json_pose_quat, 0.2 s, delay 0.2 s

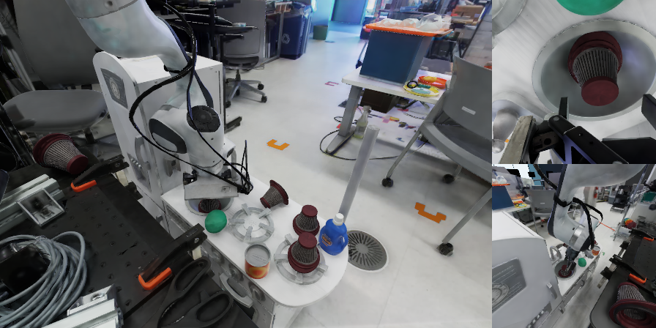R 585 163 47, 21 31 -93, -81 59 1, 78. Camera 232 -334 595, 59 56 -59, 70 -71 3
{"arm": {"position": [0.585, 0.163, 0.047], "rotation": [0.169, -0.443, 0.876, 0.093], "gripper": 0.078}}

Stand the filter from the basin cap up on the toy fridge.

{"arm": {"position": [0.584, 0.161, 0.049], "rotation": [0.169, -0.442, 0.876, 0.094], "gripper": 0.079}}
